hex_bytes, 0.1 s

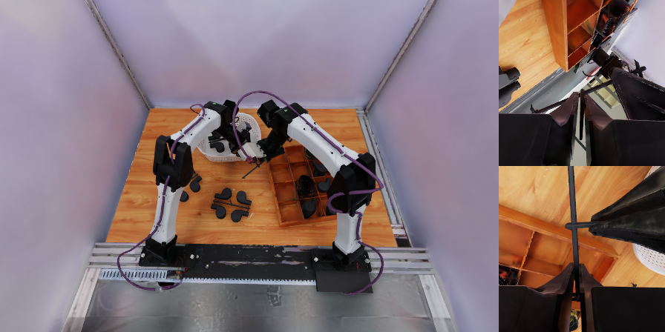R 56 691 442, -37 93 -6, -54 -16 82, 6. L 5 703 448, 73 62 -29, 68 -71 19, 4. Camera 853, -2 86 51, 100 2 0

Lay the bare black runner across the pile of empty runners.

7FF7F8800800800800FFF800800800800800800B9F
